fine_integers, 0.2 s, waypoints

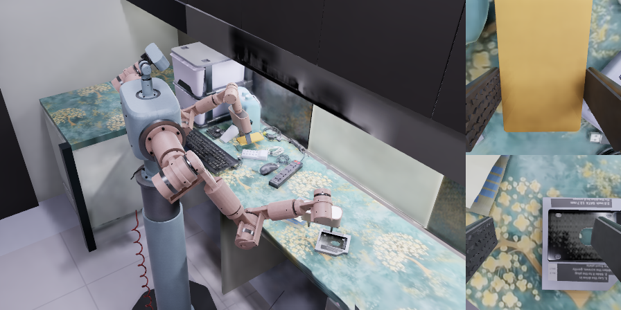R 545 -409 79, 31 36 -88, 75 -66 0, 82. L 546 339 56, 25 2 -97, 10 -99 0, 65. Camera -258 -1453 1292, 31 76 -56, 93 -38 0
54464,-40946,7938,-26133,-11708,-6553,8162,54607,33856,5564,-31023,-1605,-3992,6527

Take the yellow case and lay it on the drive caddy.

54470,-40934,7949,-26134,-11716,-6580,8198,54641,31841,9379,-31183,-35,-3969,5438
